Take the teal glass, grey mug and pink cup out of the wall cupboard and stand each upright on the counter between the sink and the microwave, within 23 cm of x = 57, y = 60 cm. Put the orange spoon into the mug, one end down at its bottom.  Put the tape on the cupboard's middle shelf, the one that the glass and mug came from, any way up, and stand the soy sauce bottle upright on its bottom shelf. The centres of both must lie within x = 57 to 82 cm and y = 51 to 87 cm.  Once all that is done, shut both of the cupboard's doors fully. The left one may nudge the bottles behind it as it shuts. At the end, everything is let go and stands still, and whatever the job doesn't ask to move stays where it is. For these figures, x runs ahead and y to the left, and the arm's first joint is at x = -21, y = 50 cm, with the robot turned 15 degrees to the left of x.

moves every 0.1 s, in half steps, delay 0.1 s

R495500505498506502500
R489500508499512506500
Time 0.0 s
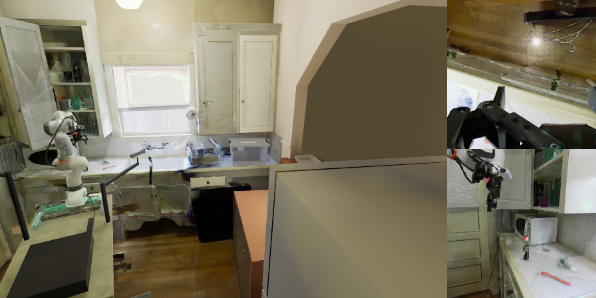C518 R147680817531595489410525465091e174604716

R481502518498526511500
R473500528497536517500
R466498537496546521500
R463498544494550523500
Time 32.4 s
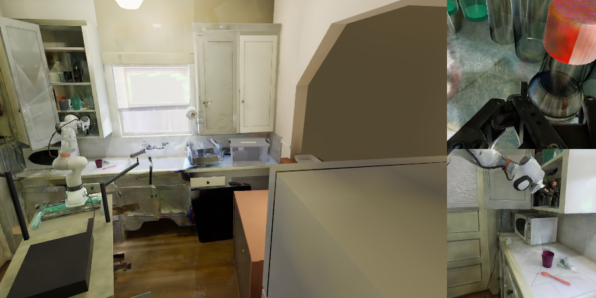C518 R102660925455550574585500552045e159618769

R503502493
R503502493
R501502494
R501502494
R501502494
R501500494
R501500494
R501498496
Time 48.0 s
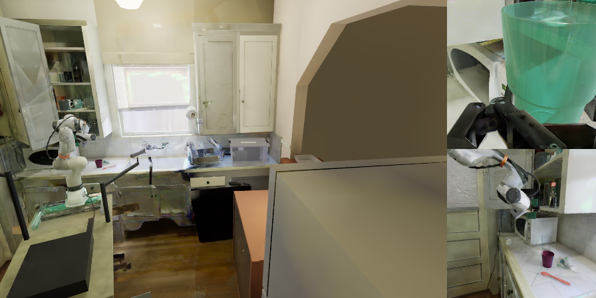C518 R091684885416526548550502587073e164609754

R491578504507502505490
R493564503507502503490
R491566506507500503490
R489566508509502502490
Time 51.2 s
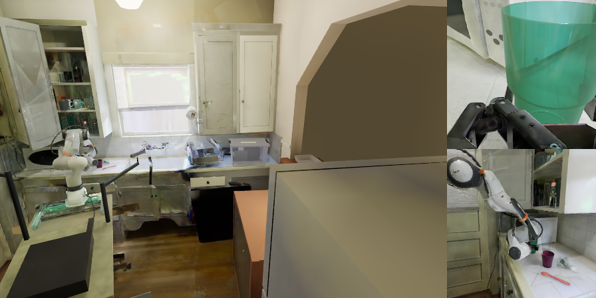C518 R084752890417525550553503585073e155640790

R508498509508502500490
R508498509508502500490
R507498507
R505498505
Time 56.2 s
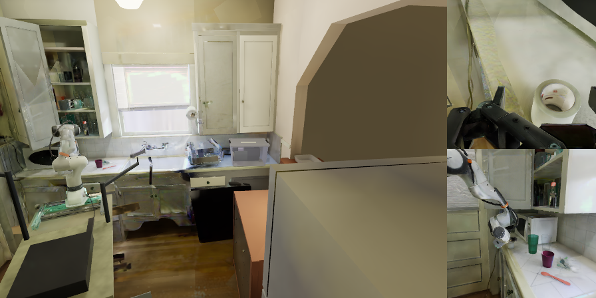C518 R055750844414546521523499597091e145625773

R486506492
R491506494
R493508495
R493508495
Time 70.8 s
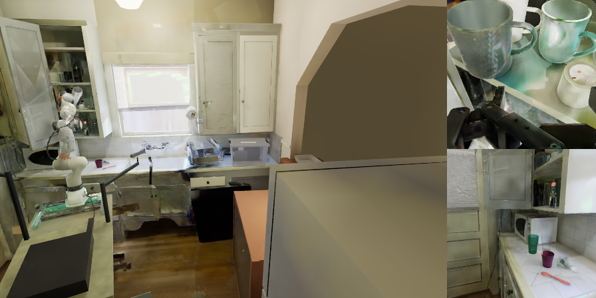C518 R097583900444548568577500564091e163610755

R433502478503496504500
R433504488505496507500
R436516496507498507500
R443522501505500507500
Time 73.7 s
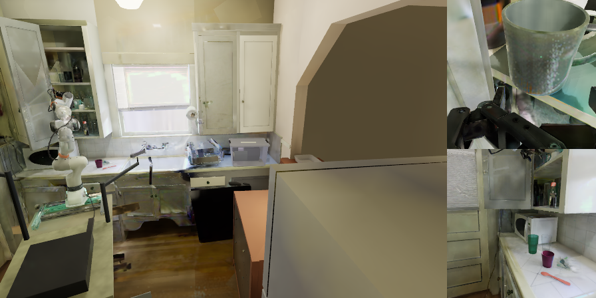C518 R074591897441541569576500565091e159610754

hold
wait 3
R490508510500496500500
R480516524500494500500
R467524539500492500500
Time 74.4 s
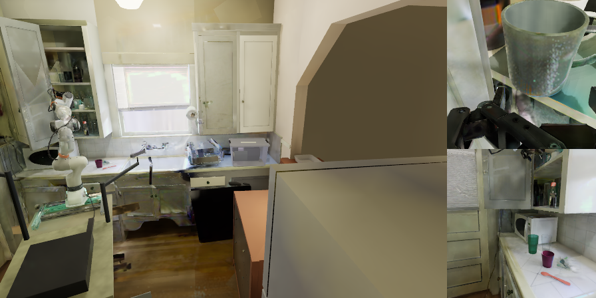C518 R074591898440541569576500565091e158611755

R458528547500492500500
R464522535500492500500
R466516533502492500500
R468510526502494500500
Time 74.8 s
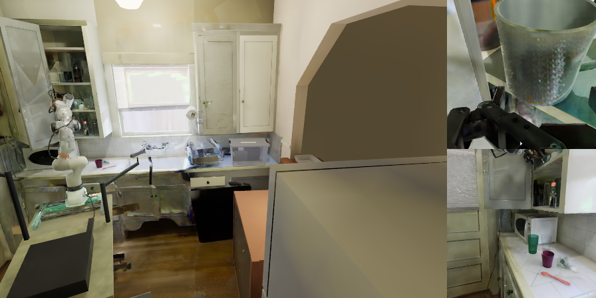C518 R069595903440542568575501566091e155614761

R472506524502494500500
R475506521502494500500
R481506520
R485506517
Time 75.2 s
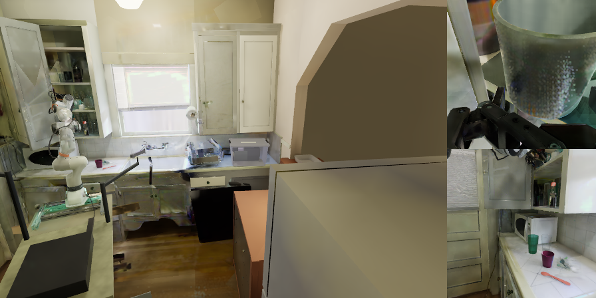C518 R065597907439541568574501567091e152617765

R487506515
R486506513e479520518
R486506513e477520517
R487504509
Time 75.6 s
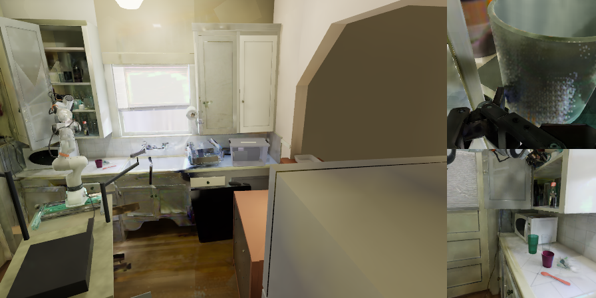C518 R063599910439541568575501567091e150620768

R491500504
R496500503
hold
hold
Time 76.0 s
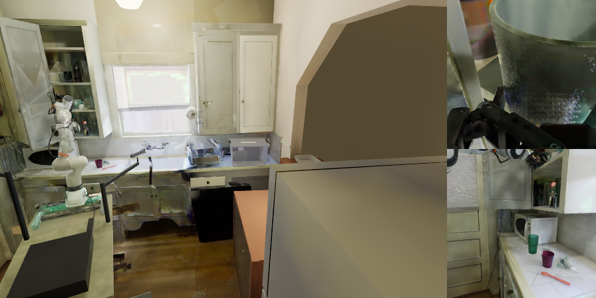C518 R062599910439541568575500567091e148621769

hold
hold
hold
hold
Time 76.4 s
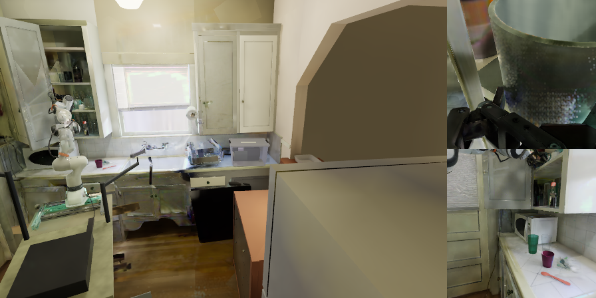C518 R062599910438541567573500568091e148621769

hold
hold
hold
R502498500500500500460
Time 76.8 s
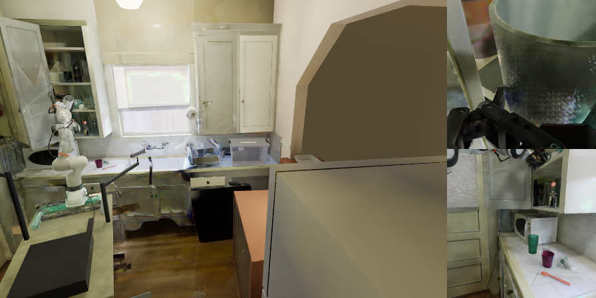C518 R062599910438541567573500568091e148622769

R500498500500500500460
R500498500500500500460
R500498502500500500460
R502498502500500500460
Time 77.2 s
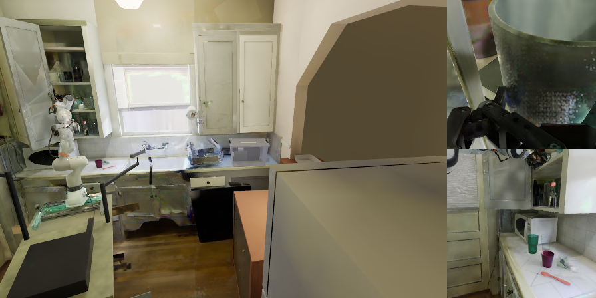C518 R062599910438541566573500568090e148622770

R502498502
R506484497
R509468492
R527460472
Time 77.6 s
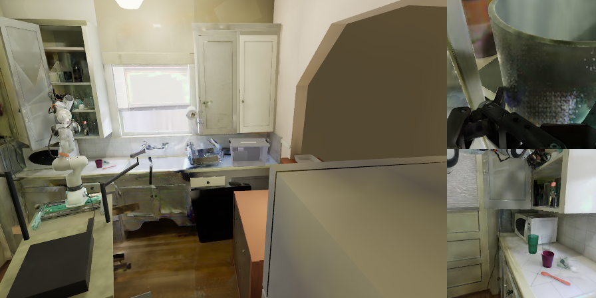C518 R062599910437542566573500569090e148621769

R542456455
R557468434
R567480414498498500490
R568492406
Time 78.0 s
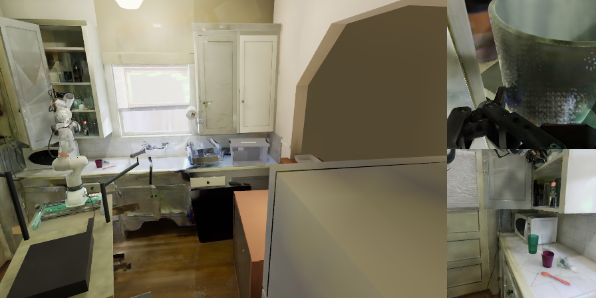C518 R067593906437541566572500569090e152618765

R549514395500486500490
R529534387500478500490
R517538405500480500490
R500554413500478500490
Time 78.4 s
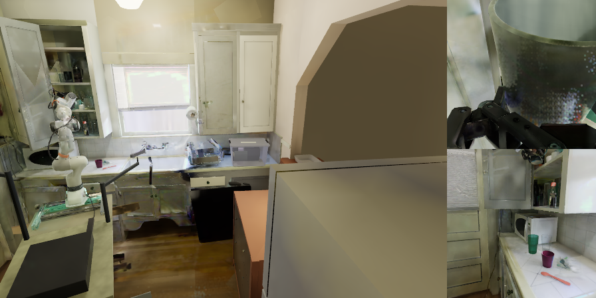C518 R071592896432541561567500574090e157611756

R488566417500472498490
R489558431500478498490
R501568439500482498490
R514576442500484500490
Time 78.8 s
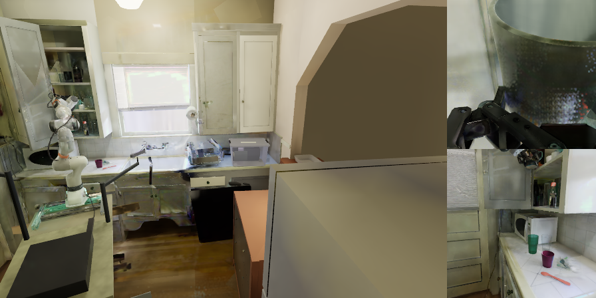C518 R069600888425541552557500582090e160608750

R519588441500484500490
R530596443500486498490
R539598446500490498490
R543598447498492498490
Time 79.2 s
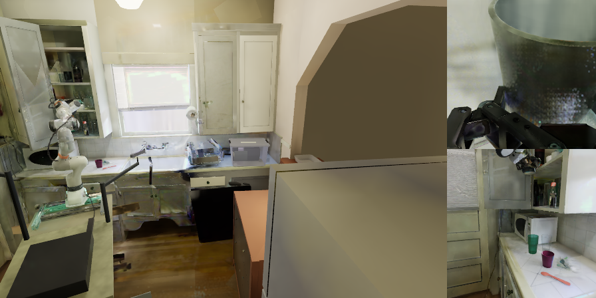C518 R069612885421540545550500587090e162607747

R538574452
R542572455
R547574457
R551584460500500500490
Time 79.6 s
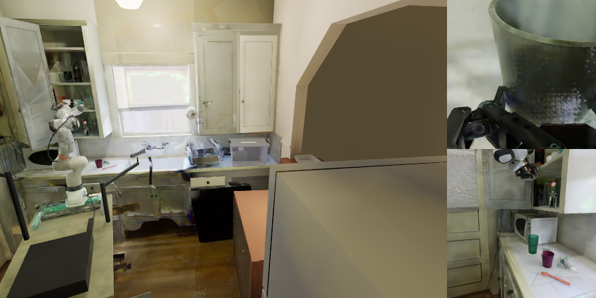C518 R072624882419541542546500589090e164606744

R546570465
R549572466
R551574466
R556584465
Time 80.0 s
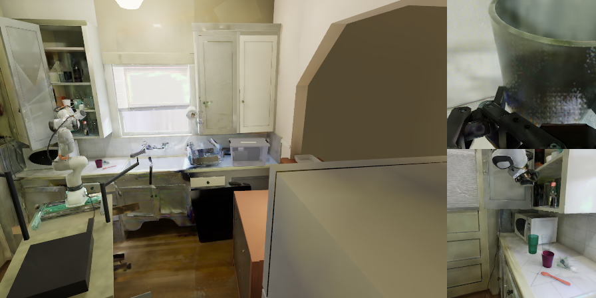C518 R077635880418541541545500589090e166605742

R549568468
R551570470
R551572468
R557582467500502498490
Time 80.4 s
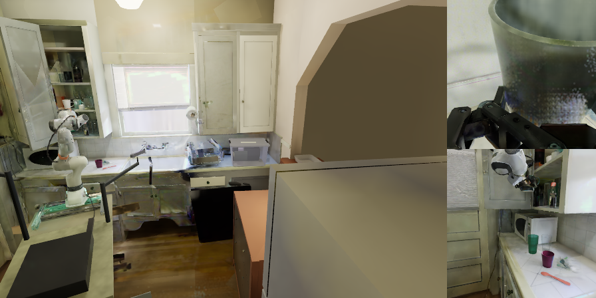C518 R082647879418540541545500589090e167605741

R549566468
R549570468
R547572467
R550582464
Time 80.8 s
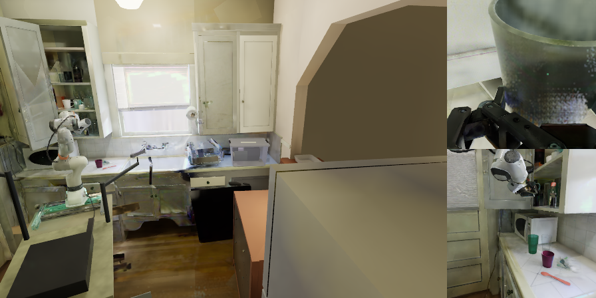C518 R087656879419541541545500589090e167605741

R542566466
R542570466
R541574468498502500490
R543586467
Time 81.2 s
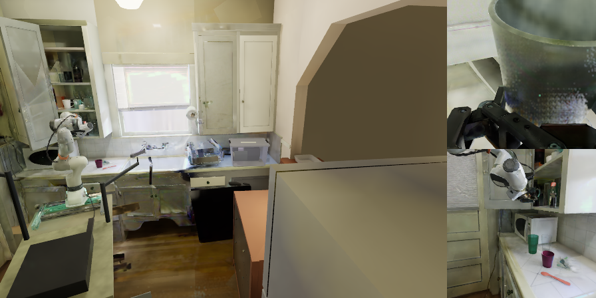C518 R093668877419541542546499589090e168605741

R537572471
R536578473
R536582473498502500490
R538592473
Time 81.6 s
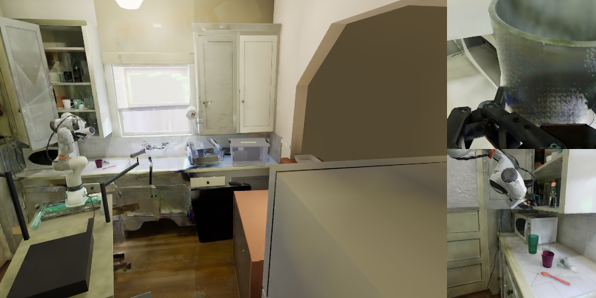C518 R097678876419541543546499589090e168605743

R532576474
R532578474496504501490
R532580474
R534590473498504500490
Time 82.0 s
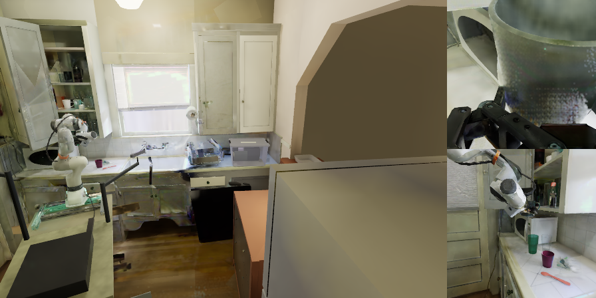C518 R100690876420541544548499588090e167606746

R529574472
R530580474498504500490
R528582474496506501490
R529592472496506503490
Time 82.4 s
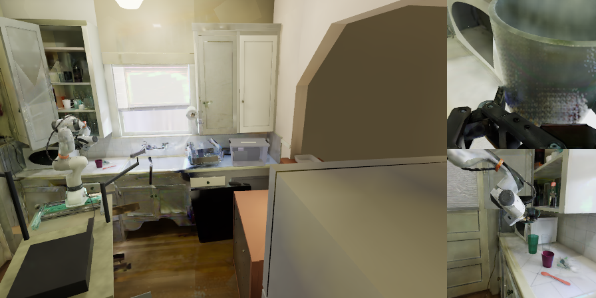C518 R103700875421541546549499587090e166608750

R525576473
R525580473496504501490
R524584475498506500490
R523592473498508500490
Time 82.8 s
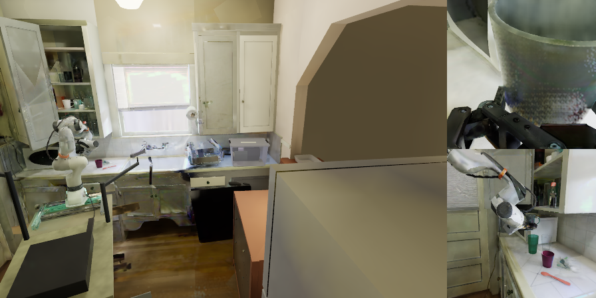C518 R106713875422540548552499585090e164610756

R519576472498506500490
R521580472496506501490
R521582474496506501490
R523592473496508501490
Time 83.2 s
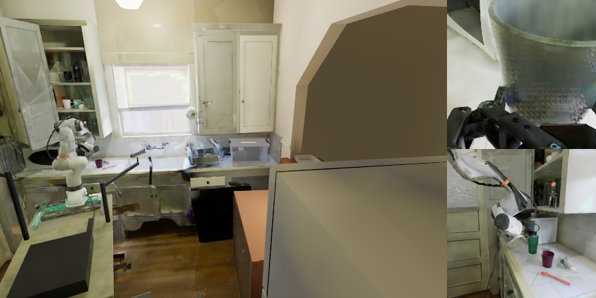C518 R108723875424540550555499584090e162613761

R521576472496506499490
R521580472496506499490
R519582472496506501490
R519590474498506500490
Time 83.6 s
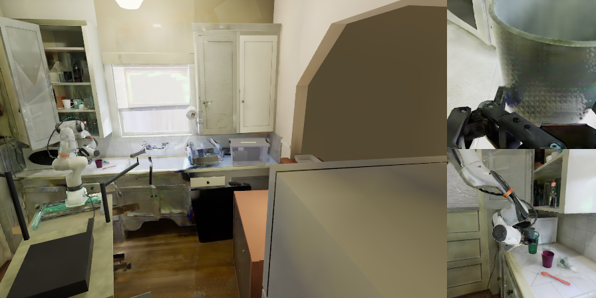C518 R109735874425541553558499582090e160617767

R518572474
R518578474496504499490
R514574479
R511560482
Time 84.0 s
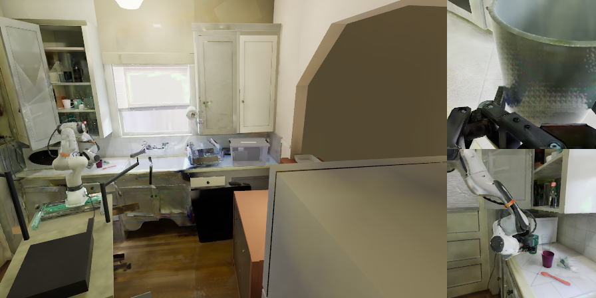C518 R111746873427540555560499580090e158621773

R509558482
R509554482496502501490
R508550480
R508544480
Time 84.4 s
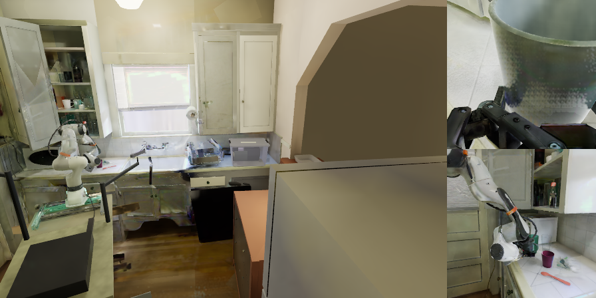C518 R112755873427540556560499580090e156626779

R508532478
R506524480
R506520478
R506520478
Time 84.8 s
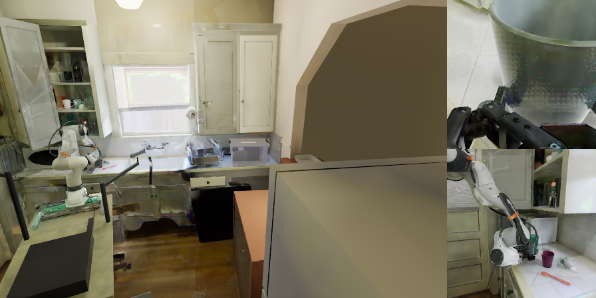C518 R112759873427540556560499580090e156629781

R506522477
R508524476
R508524476
R508518476
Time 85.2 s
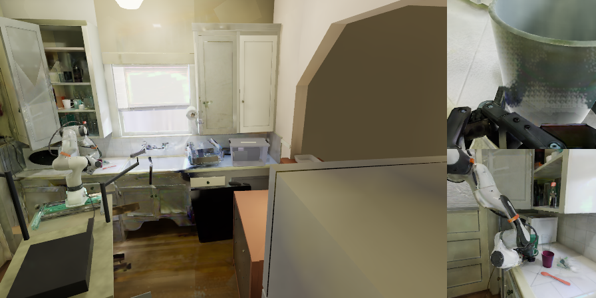C518 R112762873427540556560499580090e155631783

R506512477
R506506477
R506504477
R505504475
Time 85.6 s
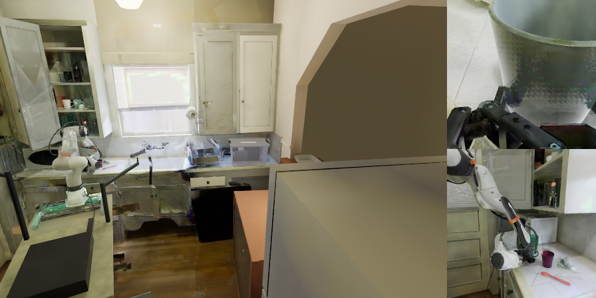C518 R112763874427540556561499580090e155632784

R505504475
R505504475
R505504475
R506504477
R506504478
R505504481
R503504485
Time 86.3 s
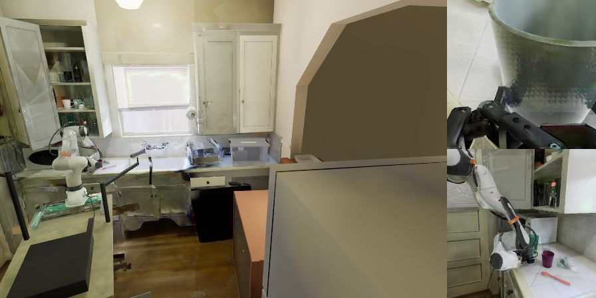C518 R112763872427540556561500579090e155631783

R502504489
R501502496
hold
hold
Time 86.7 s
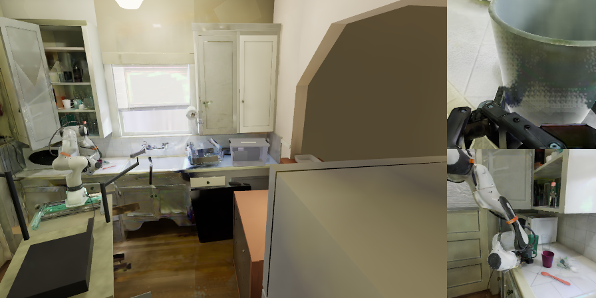C518 R113763871427540556561501579090e155631783

hold
R500502500500500498514
hold
hold
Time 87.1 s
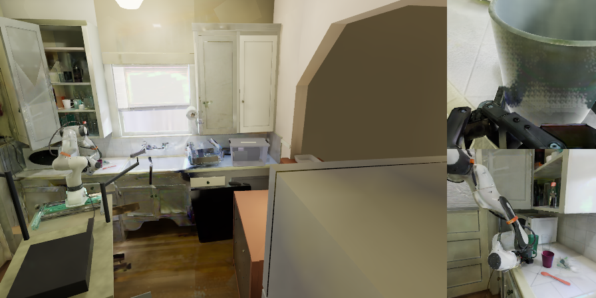C518 R113763870427541556561501579090e155631783

hold
R494498503
R494496503
R494496503
R494496503
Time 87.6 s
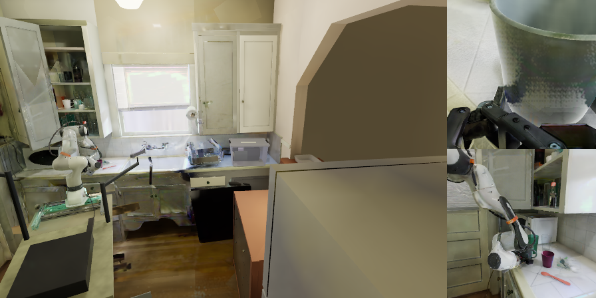C518 R113764870428542555561501579091e155630783

R496496503
R498498502
R498498502
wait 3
R515496491
R532492478
R552476462
R572462448
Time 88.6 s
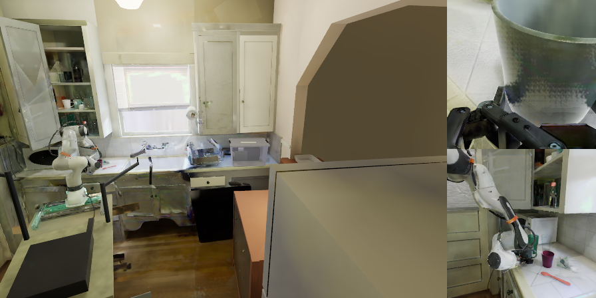C518 R114764869428542555561500580091e156629782

R566458453502500502500
R559456456503496495500
R550460462506492491500
R541466470508486480500
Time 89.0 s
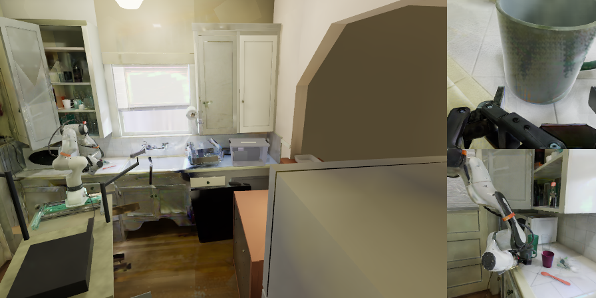C518 R123759864428543554559498581091e160624778

R540474476509482470500
R539480480509478462500
R537482483510476457500
R536484485512476455500
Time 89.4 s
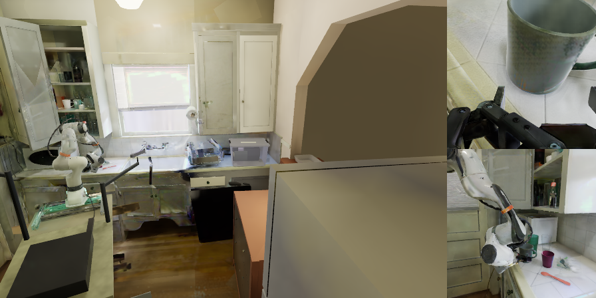C518 R127756862430551550550487585091e162620773

R536486487512474455500
R540484484512474455500
R544484486511474453500
R552478482512474455500
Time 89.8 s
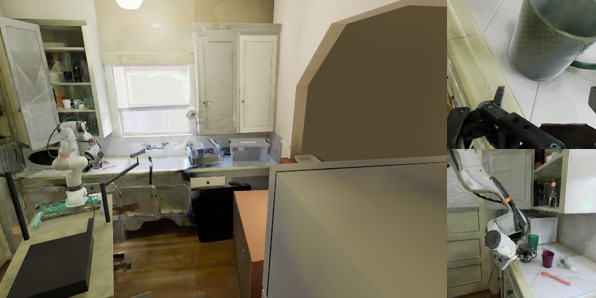C518 R132754860438565543531470590091e162616767

R557472477510472455500
R569464467508472458500
R577456457507472460500
R567460457503480471500
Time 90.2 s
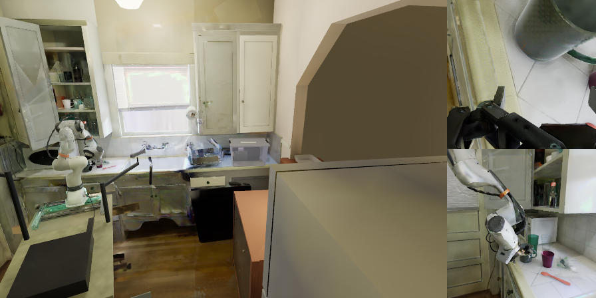C518 R139750859447575538510461591091e163613762

R566456451498484480500
R567456447495488483500
R573454443493488485500
R579454455492486481500
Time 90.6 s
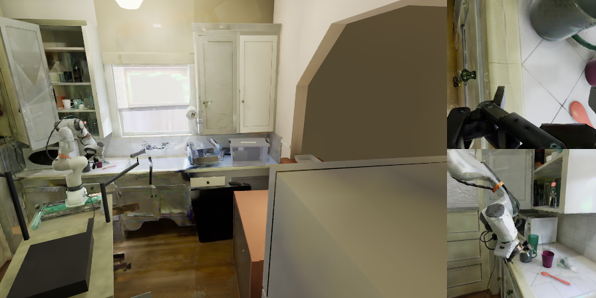C518 R150744855454582533494459591091e167609754

R583456466494484477500
R577470498494484469500
R570486525493482463500
R555506553495482460500
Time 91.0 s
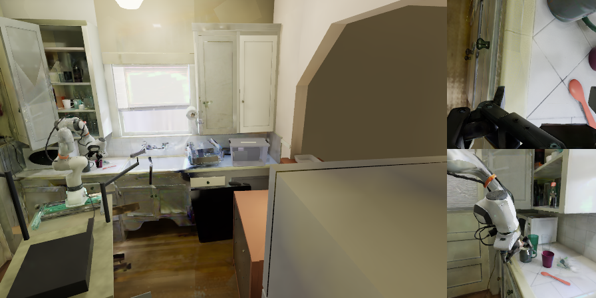C518 R162737852465590527475463590091e172606747

R545522575494484458500
R535530569494490469500
R529544578494492467500
R524550585495490464500
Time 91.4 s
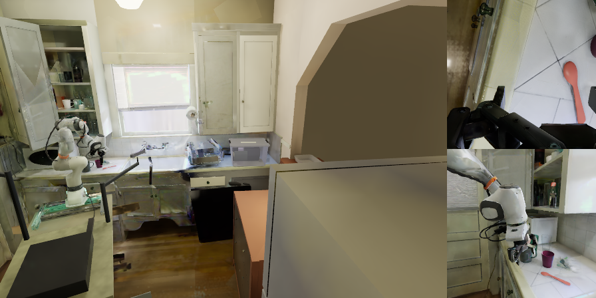C518 R167737861478595524460469586091e170608752

R522548583496492466500
R521550590496492466500
R522552596495490464500
R526550593496492466500
